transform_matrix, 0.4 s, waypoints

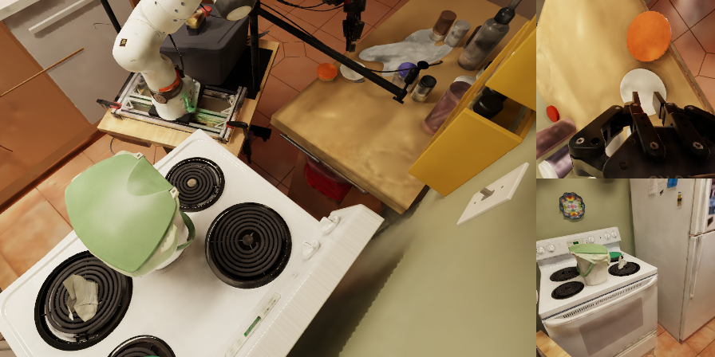R 636 286 92, 17 -48 -86, -37 78 -51, 26. Camera 572 -672 826, -11 44 -89, 97 26 1
matrix: -0.914 -0.367 0.174 0.636 -0.404 0.779 -0.479 0.286 0.040 -0.508 -0.861 0.092; gripper: 0.026

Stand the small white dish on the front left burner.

matrix: -0.871 -0.429 0.240 0.635 -0.492 0.750 -0.442 0.321 0.009 -0.503 -0.864 0.048; gripper: 0.025
